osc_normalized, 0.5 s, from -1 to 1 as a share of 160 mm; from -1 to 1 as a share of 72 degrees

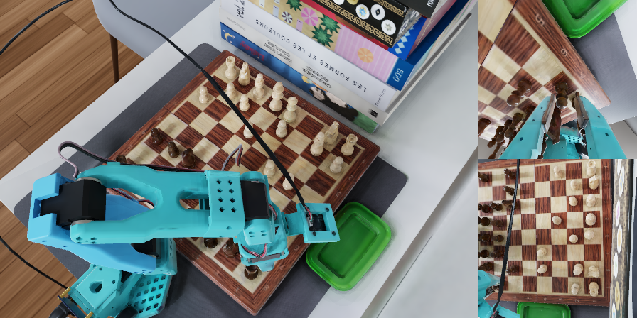R 107 -110 50, 9 -4 -100, -63 -78 -2, 19. Camera -4 -174 548, 33 30 -89, 66 -75 -1

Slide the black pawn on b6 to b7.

[0.023, 0.005, 0.093, 0.016, 0.019, 0.002, 0.71]
